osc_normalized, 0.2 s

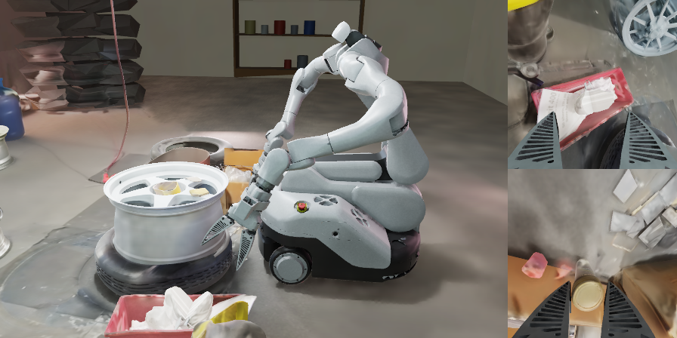R 417 -400 154, 31 -26 -91, 84 52 14, 61. L 378 626 369, 49 24 -84, 87 -24 44, 118. Camera 109 1775 1073, 14 -93 -34, -99 -15 0

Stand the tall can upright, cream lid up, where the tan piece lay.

[0.002, -0.003, -0.050, -0.001, -0.004, -0.002, 0.09, 0.000, 0.000, 0.000, 0.000, 0.000, 0.000, -1.00]
